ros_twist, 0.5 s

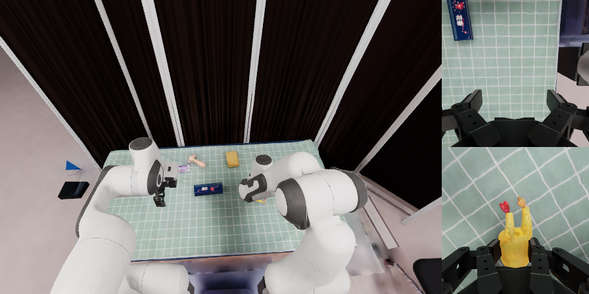R 434 -176 57, 0 0 -100, -85 52 0, 30. L 323 250 302, -2 -1 -100, -100 -1 2, 85. Camera -116 9 1125, 65 0 -76, -2 -100 -2

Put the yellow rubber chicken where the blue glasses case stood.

right_twist: {linear: {x: -0.002, y: 0.001, z: -0.043}, angular: {x: 0.00, y: 0.00, z: 0.00}}
right_gripper: {position: 0.000}
left_twist: {linear: {x: 0.000, y: 0.000, z: 0.000}, angular: {x: 0.00, y: 0.00, z: 0.00}}
left_gripper: {position: 0.085}
